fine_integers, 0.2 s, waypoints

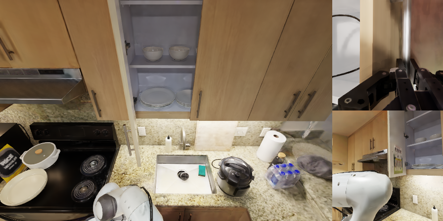R 214 472 -79, 45 -26 -86, -89 -14 -42, 13. Camera -124 4 1273, 81 13 -57, 16 -99 0
21384,47206,-7921,-21521,19731,-7899,1301

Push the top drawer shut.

28294,48323,-7921,-21251,19828,-8237,0
